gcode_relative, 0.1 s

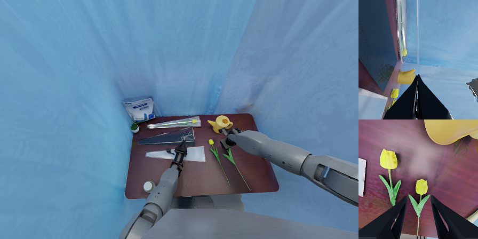R 492 -269 65, 6 -2 -100, 41 -91 5, 53. L 513 29 81, 95 -30 9, -2 23 97, 0. Base. Head 0 60. Camera 161 59 982, 51 0 -86, 0 -100 -1

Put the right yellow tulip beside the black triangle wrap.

T1 G91 G1 X3.2 Y-4.2 Z-5.1 A-0.1 B-0.2 C-0.1 S54.1
T2 G91 G1 X0.0 Y0.0 Z0.0 A0.0 B0.0 C0.0 S0.0
